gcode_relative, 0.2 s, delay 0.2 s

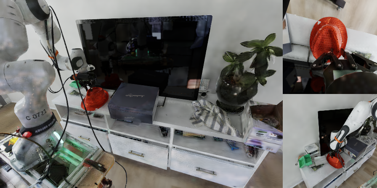R 477 284 101, 0 0 -100, -39 92 0, 38. Camera -167 -636 695, 71 45 -54, 50 -86 -6

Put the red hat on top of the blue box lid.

G91 G1 X0.5 Y-0.6 Z0.0 A-0.2 B0.1 C0.1 S0.0
